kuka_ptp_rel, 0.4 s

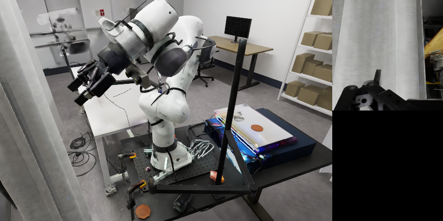R joints 36 -58 11 -146 -27 136 45, -259 325 606, -18 82 -54, -98 -22 0, 87. Camera -766 255 836, 81 -28 -51, -33 -94 0

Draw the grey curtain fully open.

PTP_REL {A1 -2.51, A2 6.76, A3 0.87, A4 3.45, A5 -1.13, A6 3.61, A7 1.33}
GRIP(87.8)
